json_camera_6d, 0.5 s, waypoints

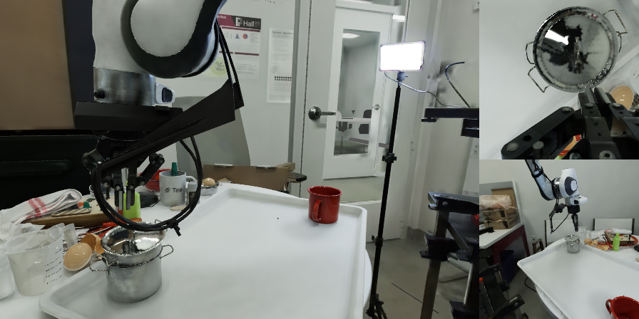R -197 72 494, -12 96 26, -93 -1 -38, 7. Camera 323, 1 -98 -20
{"arm": {"position": [-0.197, 0.072, 0.494], "rotation": [0.358, 0.288, -0.888, -0.927, -0.009, -0.376], "gripper": 0.007}}

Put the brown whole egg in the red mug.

{"arm": {"position": [-0.242, 0.081, 0.552], "rotation": [0.299, 0.320, -0.899, -0.930, -0.112, -0.349], "gripper": 0.001}}
